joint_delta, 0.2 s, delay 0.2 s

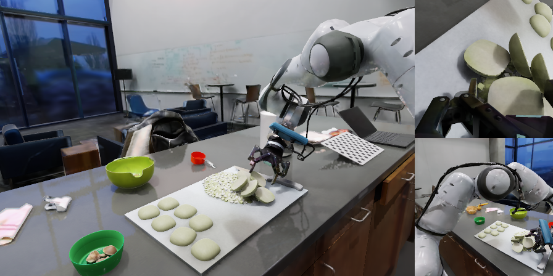R joints -18 39 -19 -91 45 81 -8, 526 -152 67, -15 79 -59, 73 49 47, 81. Camera 51 507 429, 73 -64 -26, -67 -74 -4

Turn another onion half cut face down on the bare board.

R499511507496523521497501
